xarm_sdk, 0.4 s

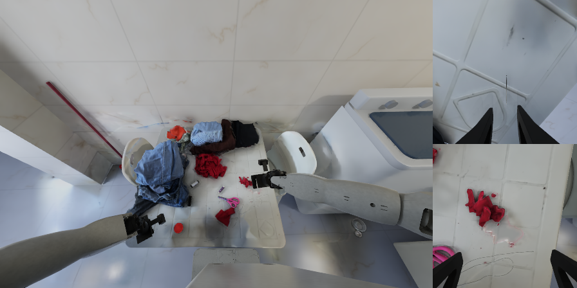R 482 -177 153, 37 6 -93, 14 -99 -1, 89. L 250 417 48, 1 1 -100, -88 -47 -1, 25. Base. Camera 161 61 930, 59 1 -81, 0 -100 -1
right.set_servo_cartesian([482.1, -177.3, 153.3, -179.6, -21.8, 8.0])
right.set_gripper_position(838)
left.set_servo_cartesian([250.4, 417.3, 48.0, -179.3, 0.5, -62.0])
left.set_gripper_position(236)
base.move(0.0, 0.0, 0.0)

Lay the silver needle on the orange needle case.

right.set_servo_cartesian([481.8, -177.2, 153.2, -179.6, -21.8, 8.0])
right.set_gripper_position(850)
left.set_servo_cartesian([251.2, 406.5, 29.9, -179.7, 0.3, -62.1])
left.set_gripper_position(246)
base.move(-0.2, 0.3, 0.0)
